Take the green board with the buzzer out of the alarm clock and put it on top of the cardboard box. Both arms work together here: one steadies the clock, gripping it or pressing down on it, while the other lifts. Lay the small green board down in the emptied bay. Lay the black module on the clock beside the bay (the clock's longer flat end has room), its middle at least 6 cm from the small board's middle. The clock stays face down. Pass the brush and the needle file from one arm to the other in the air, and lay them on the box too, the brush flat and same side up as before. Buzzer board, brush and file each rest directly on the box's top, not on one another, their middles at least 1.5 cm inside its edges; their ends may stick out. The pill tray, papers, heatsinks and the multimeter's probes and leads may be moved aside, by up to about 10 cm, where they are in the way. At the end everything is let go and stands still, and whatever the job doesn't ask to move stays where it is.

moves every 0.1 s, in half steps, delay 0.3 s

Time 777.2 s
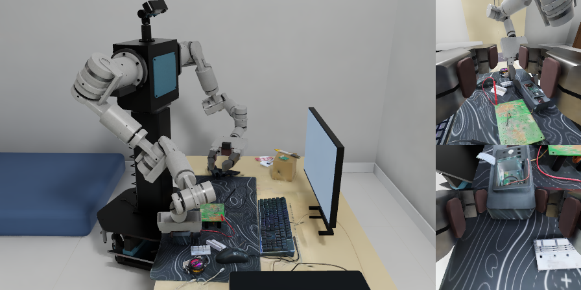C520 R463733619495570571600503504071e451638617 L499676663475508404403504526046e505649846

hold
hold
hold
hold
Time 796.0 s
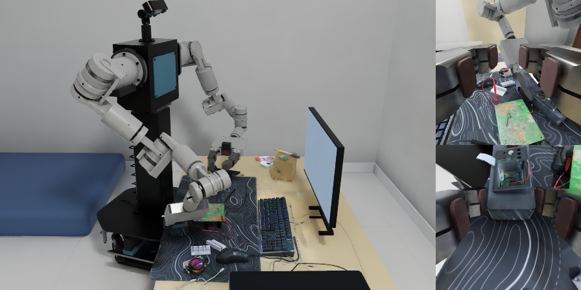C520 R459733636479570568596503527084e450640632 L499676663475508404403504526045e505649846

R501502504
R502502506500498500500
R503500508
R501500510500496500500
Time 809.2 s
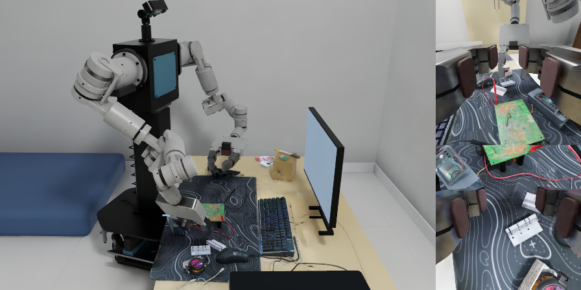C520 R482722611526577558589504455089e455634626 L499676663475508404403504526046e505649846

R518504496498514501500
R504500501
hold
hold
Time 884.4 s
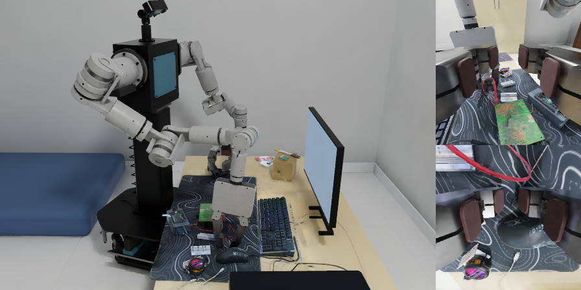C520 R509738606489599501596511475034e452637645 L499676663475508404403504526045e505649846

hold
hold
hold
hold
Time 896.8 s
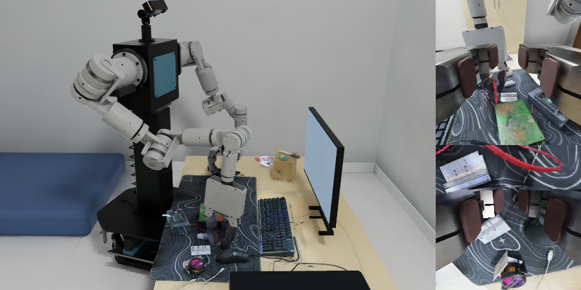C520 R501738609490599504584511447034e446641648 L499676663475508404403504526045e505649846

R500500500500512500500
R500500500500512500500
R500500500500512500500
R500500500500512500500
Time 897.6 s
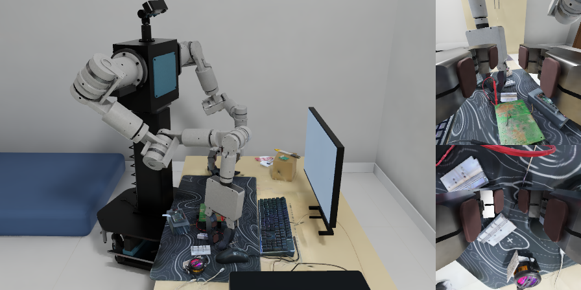C520 R501738609490599506574511434034e446641647 L499676663475508404403504526045e505649846

R500500500500506500500
hold
hold
hold
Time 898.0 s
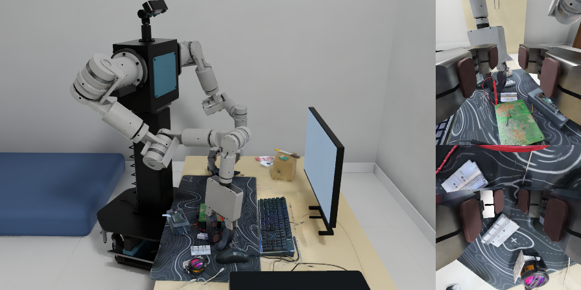C520 R500738609491599507568511428034e446641648 L499676663475508404403504526046e505649846

hold
hold
hold
hold
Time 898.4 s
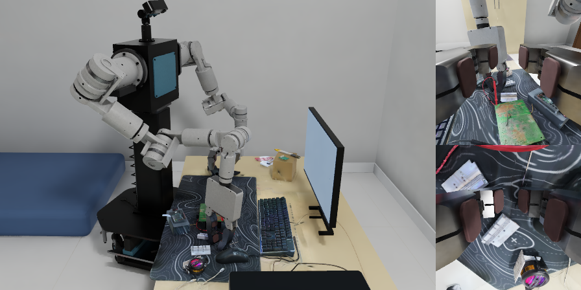C520 R500738609491599507568511428034e446641648 L499676663475508404403504526045e505649846

hold
hold
hold
hold
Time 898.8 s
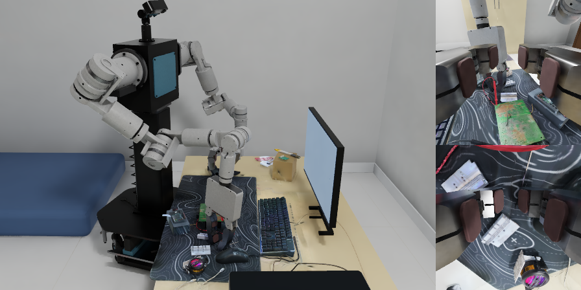C520 R500738609491599507568511428034e446641648 L499676663475508404403504526045e505649846

hold
hold
hold
hold
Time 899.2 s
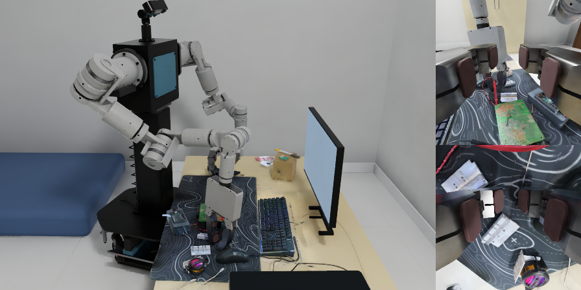C520 R500738609491599507568511428034e446641648 L499676663475508404403504526045e505649846

hold
hold
hold
hold
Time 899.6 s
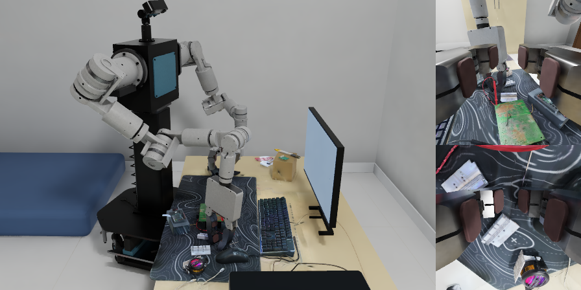C520 R500738609491599507568511428034e446641648 L499676663475508404403504526045e505649846

hold
hold
hold
hold
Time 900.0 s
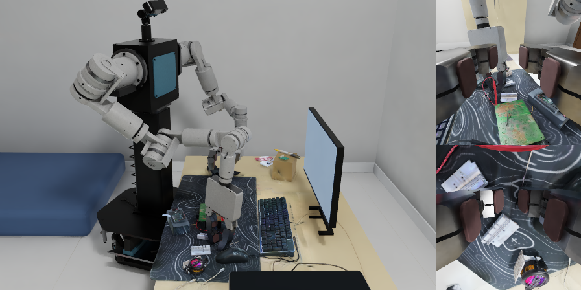C520 R500738609491599507568511428034e446641648 L499676663475508404403504526046e505649846

hold
hold
hold
hold
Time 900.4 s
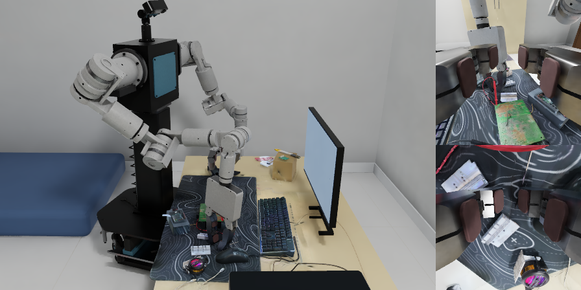C520 R500738609491599507568511428034e446641648 L499676663475508404403504526045e505649846

hold
hold
hold
hold
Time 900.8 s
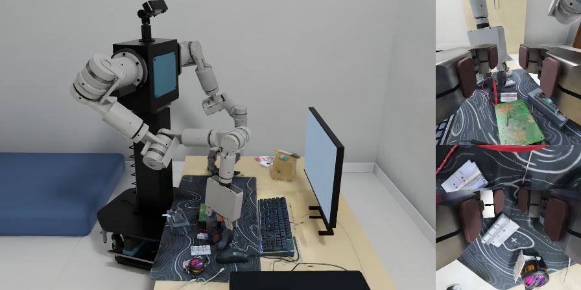C520 R500738609491599507568511428034e446641648 L499676663475508404403504526046e505649846

hold
hold
hold
hold
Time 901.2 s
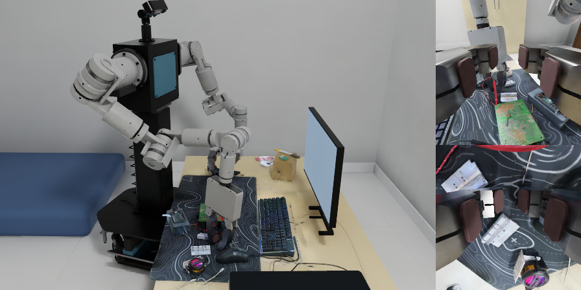C520 R500738609491599507568511428034e446641648 L499676663475508404403504526045e505649846

hold
hold
hold
hold
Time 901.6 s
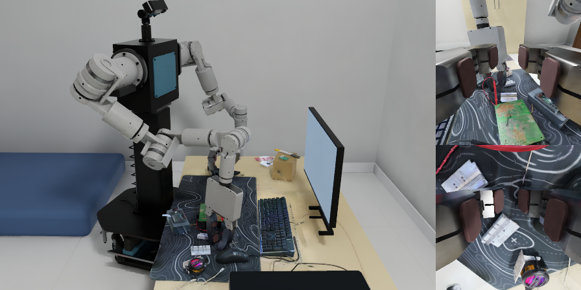C520 R500738609491599507568511428034e446641648 L499676663475508404403504526046e505649846

hold
hold
hold
hold
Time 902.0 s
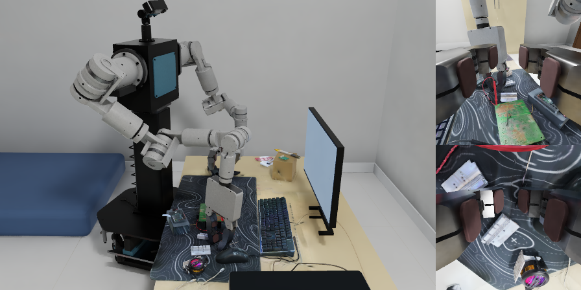C520 R500738609491599507568511428034e446641648 L499676663475508404403504526045e505649846

hold
hold
hold
hold
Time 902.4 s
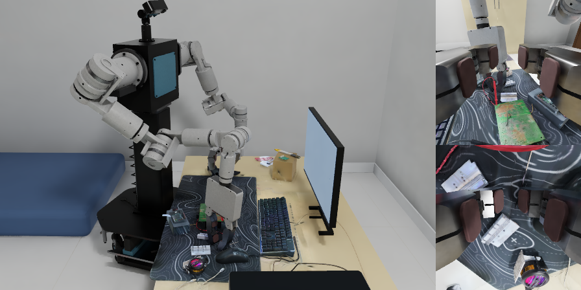C520 R500738609491599507568511428034e446641648 L499676663475508404403504526045e505649846

hold
hold
hold
hold
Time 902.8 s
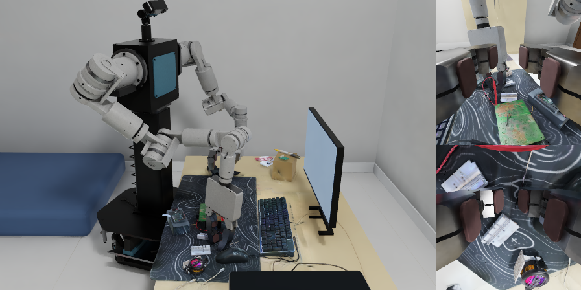C520 R500738609491599507568511428034e446641648 L499676663475508404403504526046e505649846

hold
hold
hold
hold
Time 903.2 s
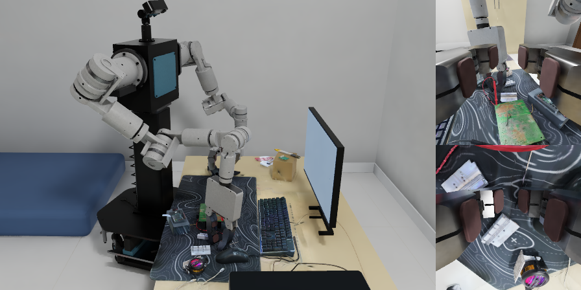C520 R500738609491599507568511428034e446641648 L499676663475508404403504526045e505649846

hold
hold
hold
hold
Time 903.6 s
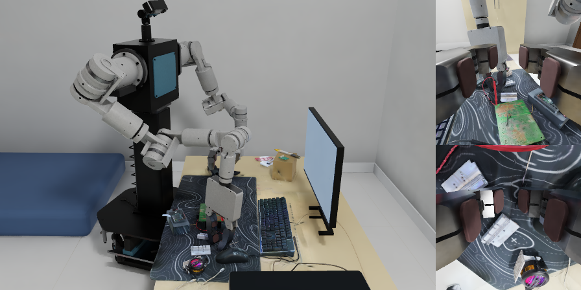C520 R500738609491599507568511428034e446641648 L499676663475508404403504526046e505649846

hold
hold
hold
hold
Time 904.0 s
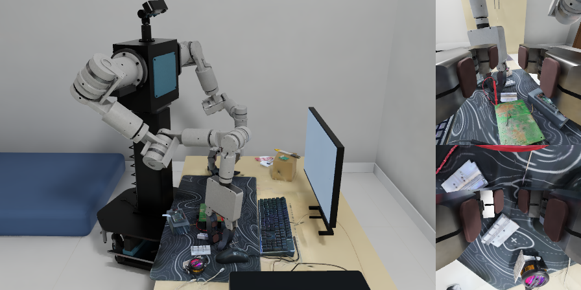C520 R500738609491599507568511428034e446641648 L499676663475508404403504526045e505649846

hold
hold
hold
hold
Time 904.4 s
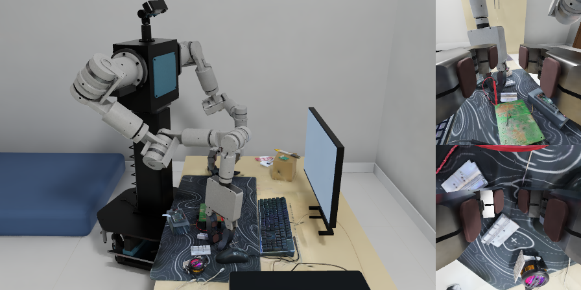C520 R500738609491599507568511428034e446641648 L499676663475508404403504526046e505649846

hold
hold
hold
hold
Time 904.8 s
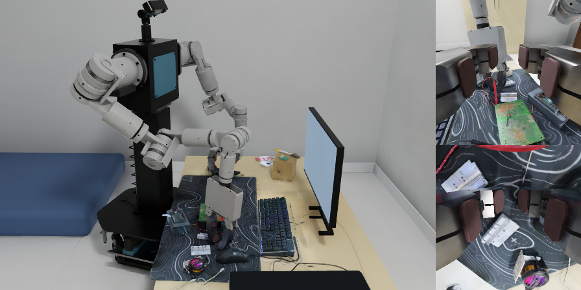C520 R500738609491599507568511428034e446641648 L499676663475508404403504526045e505649846

hold
hold
hold
hold
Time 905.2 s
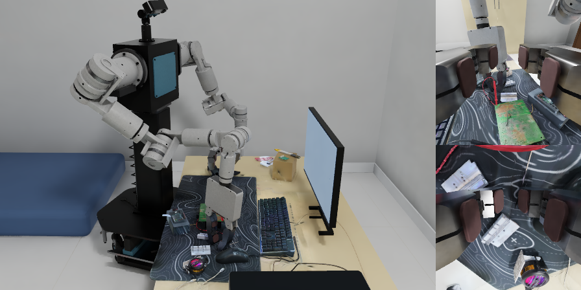C520 R500738609491599507568511428034e446641648 L499676663475508404403504526046e505649846

hold
hold
hold
hold
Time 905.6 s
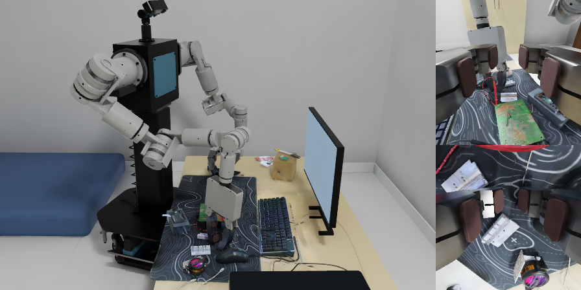C520 R500738609491599507568511428034e446641648 L499676663475508404403504526045e505649846

hold
hold
hold
hold
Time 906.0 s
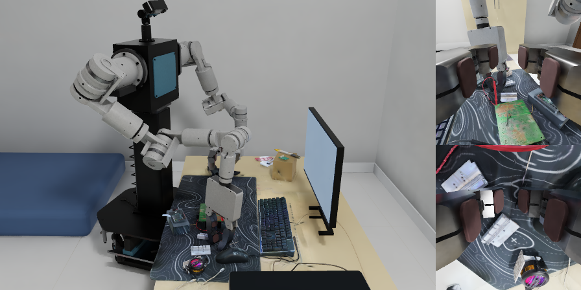C520 R500738609491599507568511428034e446641648 L499676663475508404403504526045e505649846

hold
hold
hold
R502500499500506500500
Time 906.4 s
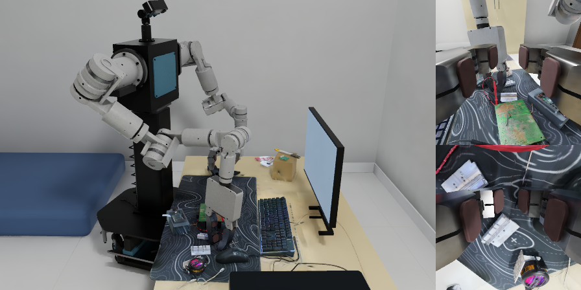C520 R500738609491599507568511428034e446641648 L499676663475508404403504526045e505649846

R502500499500512500500
R501500497500512500500
R501500497500512500500
R502500499500512500500
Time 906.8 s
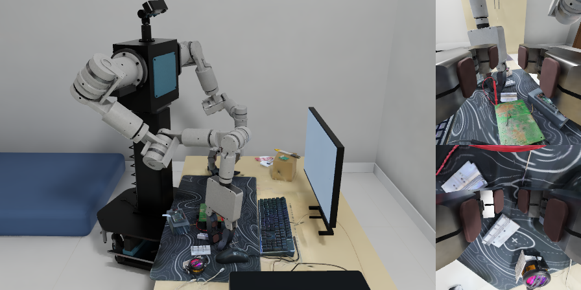C520 R501738609491599507566511426033e446641648 L499676663475508404403504526045e505649846

R502500499500512500500
R502500499500512500500
R502500499500512500500e497506491
R502500499500512500500e497506491
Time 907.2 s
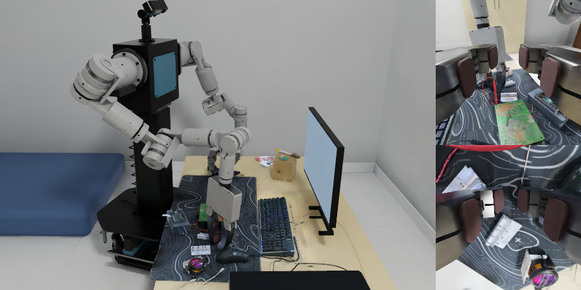C520 R501738608492599508559511420033e447641647 L499676663475508404403504526046e505649846

R501500496500512500500
R499500498500512500500
R499500498500512500500
R499500498500510500500
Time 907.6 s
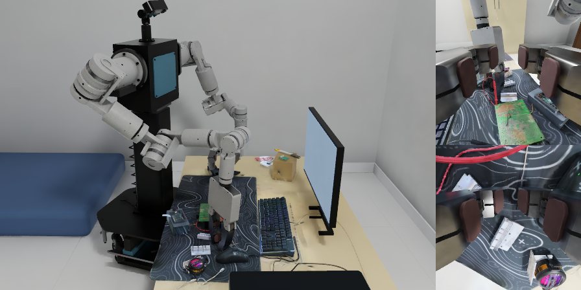C520 R502738609493599509552511415033e446641647 L499676663475508404403504526045e505649846

R501500497500510500500
R502500499500510500500
R502500499500510500500
R500500500500510500500
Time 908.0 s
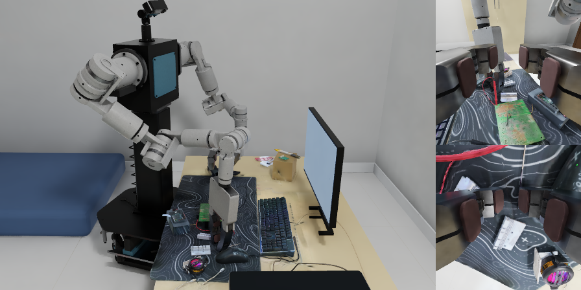C520 R501738608493599509544511411034e447641647 L499676663475508404403504526046e505649846

R499500498500510500500
R501500497500510500500
R502500499500510500500
hold
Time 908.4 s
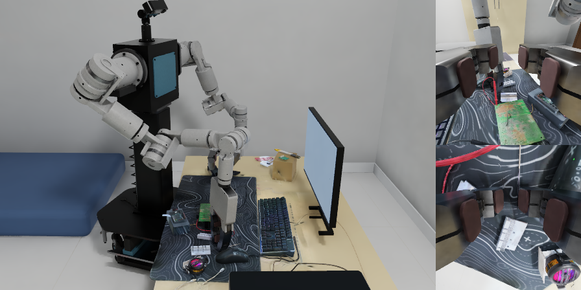C520 R502738608494599510537511408034e447641647 L499676663475508404403504526045e505649846

hold
hold
hold
hold
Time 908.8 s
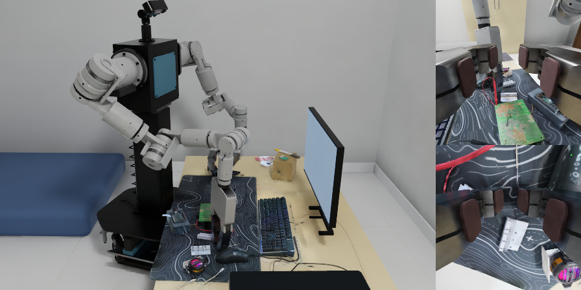C520 R502738608494599510533511406034e447641647 L499676663475508404403504526046e505649846

hold
hold
hold
hold
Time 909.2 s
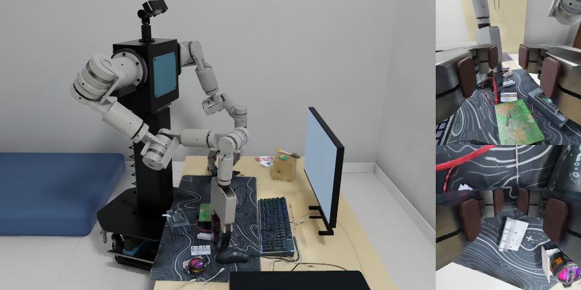C520 R502738608494599510533511406034e447641647 L499676663475508404403504526045e505649846

hold
hold
hold
hold
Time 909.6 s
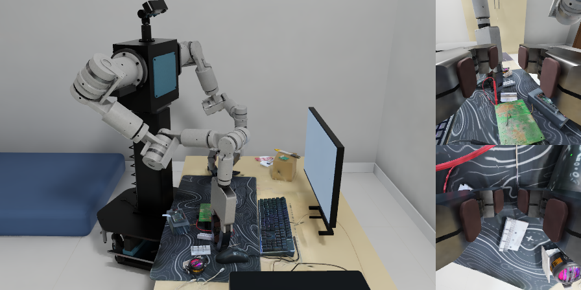C520 R502738608494599510533511406034e447641647 L499676663475508404403504526046e505649846

hold
hold
hold
hold
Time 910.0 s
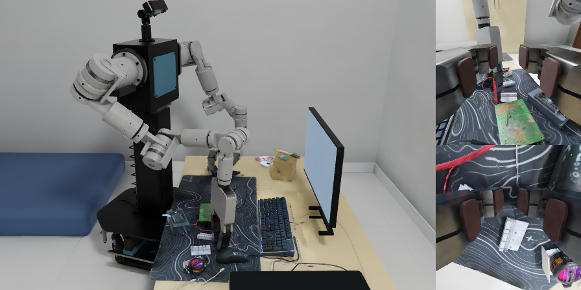C520 R502738608494599510533511406034e447641647 L499676663475508404403504526045e505649846

hold
hold
hold
hold
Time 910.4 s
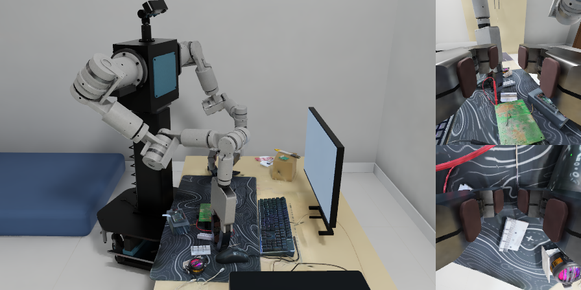C520 R502738608494599510533511406034e447641647 L499676663475508404403504526045e505649846

hold
hold
hold
hold
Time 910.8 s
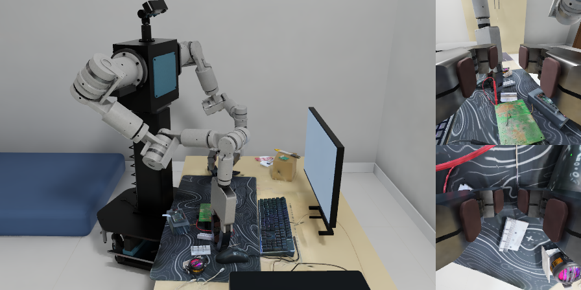C520 R502738608494599510533511406034e447641647 L499676663475508404403504526045e505649846

hold
hold
hold
hold
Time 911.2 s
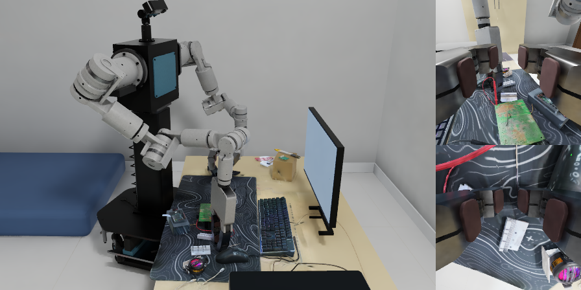C520 R502738608494599510533511406034e447641647 L499676663475508404403504526045e505649846

hold
hold
hold
hold
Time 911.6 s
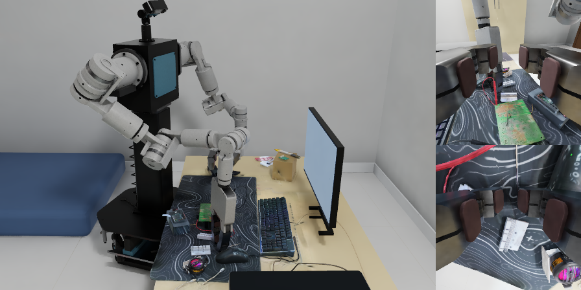C520 R502738608494599510533511406034e447641647 L499676663475508404403504526046e505649846

hold
hold
hold
hold
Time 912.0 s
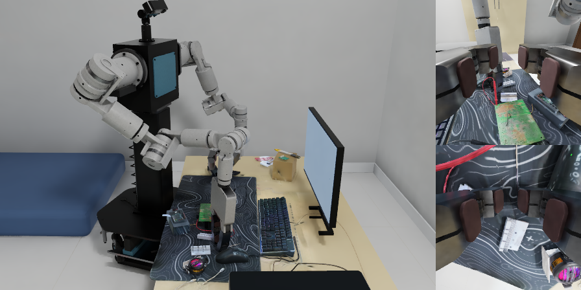C520 R502738608494599510533511406034e447641647 L499676663475508404403504526045e505649846

hold
hold
hold
hold
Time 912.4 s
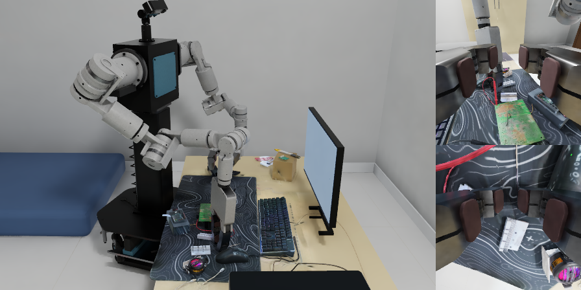C520 R502738608494599510533511406034e447641647 L499676663475508404403504526046e505649846

hold
hold
hold
hold
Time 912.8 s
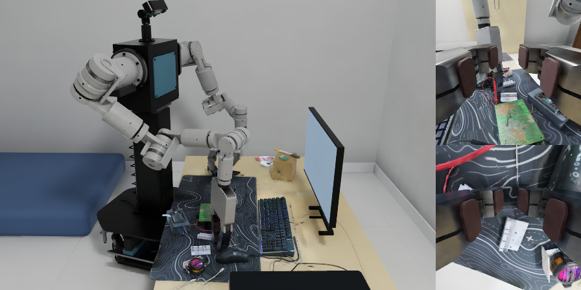C520 R502738608494599510533511406034e447641647 L499676663475508404403504526045e505649846

hold
hold
hold
hold
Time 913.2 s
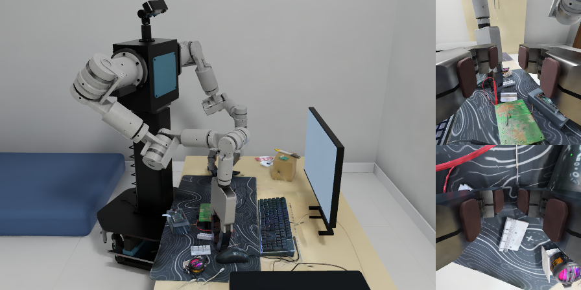C520 R502738608494599510533511406034e447641647 L499676663475508404403504526046e505649846

hold
hold
hold
hold
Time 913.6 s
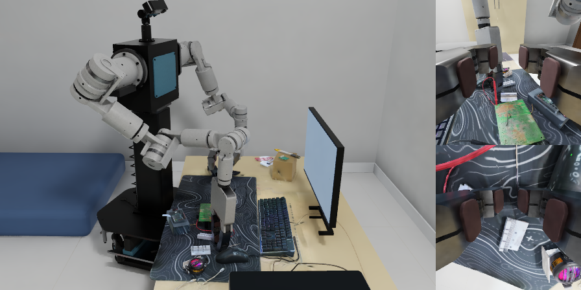C520 R502738608494599510533511406034e447641647 L499676663475508404403504526045e505649846

hold
hold
hold
hold
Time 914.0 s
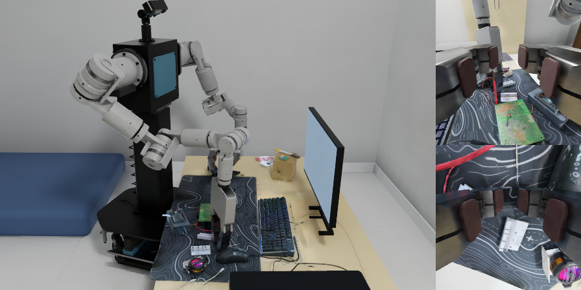C520 R502738608494599510533511406034e447641647 L499676663475508404403504526045e505649846

hold
hold
hold
hold
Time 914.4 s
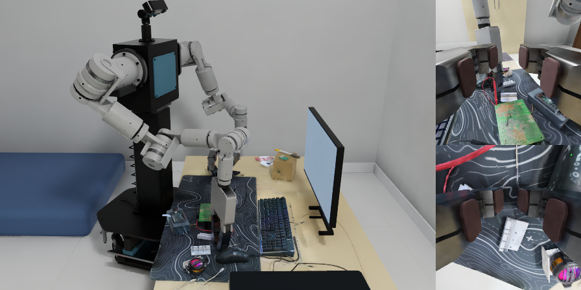C520 R502738608494599510533511406034e447641647 L499676663475508404403504526045e505649846

hold
R498500501
R496500501500504500500
R497500503
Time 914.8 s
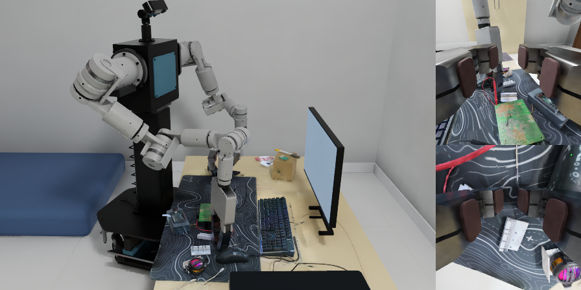C520 R502738608494599510533511406034e447641647 L499676663475508404403504526045e505649846

R495500504500504500500
R495500504
R495500504500504500500
R495500504500506500500
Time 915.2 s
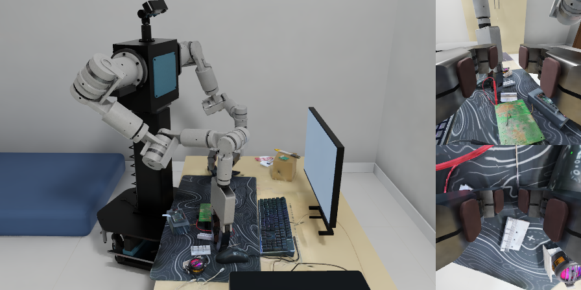C520 R501738608495599510531511405034e446641648 L499676663475508404403504526046e505649846

R495500504e490510495
R496500506500504500500e490512495
R492500503
R492500503500504500500
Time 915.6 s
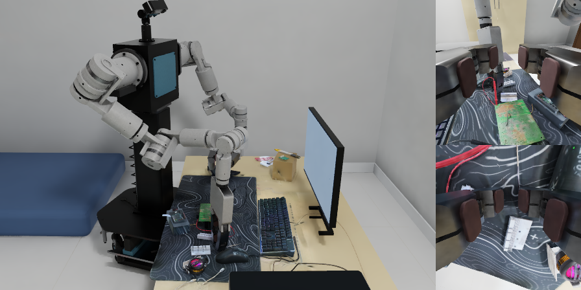C520 R501738609495599510527511404034e445641649 L499676663475508404403504526045e505649846

R493500505
R497500503
hold
hold
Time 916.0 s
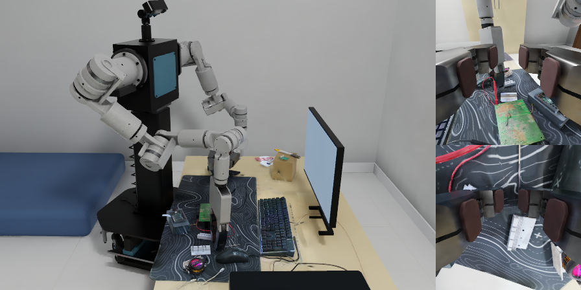C520 R500738609496599510525511404034e444643649 L499676663475508404403504526046e505649846

hold
hold
hold
hold
